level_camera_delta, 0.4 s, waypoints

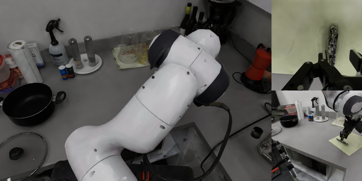R 189 822 780, -15 99 3, -11 1 -99, 46. Camera 874, 0 73 69, 100 0 0

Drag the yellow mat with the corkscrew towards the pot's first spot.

R502532506499497504501
